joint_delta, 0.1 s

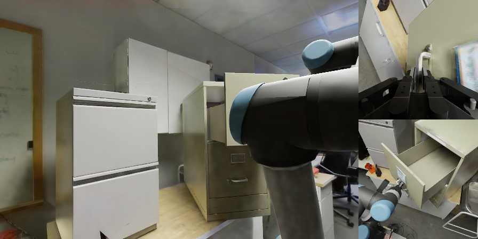R joints -267 -115 88 -48 -44 -167, 324 -201 541, 71 22 -67, 70 -36 62, 12. Camera -27 518 539, 80 -59 3, -59 -80 -2

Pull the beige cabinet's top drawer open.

R455480497560485444488
